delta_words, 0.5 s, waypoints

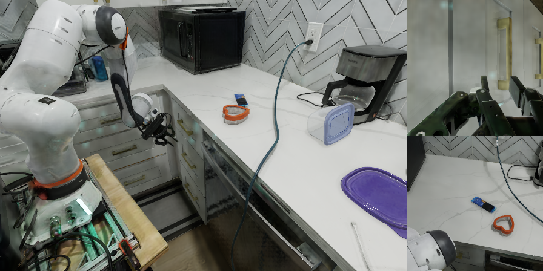R -179 677 913, 68 73 0, -69 64 -35, 31. Camera 418, -1 57 82, 100 2 0

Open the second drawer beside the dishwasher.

R right 23 down 97 away 5 tipnear 2 open 1
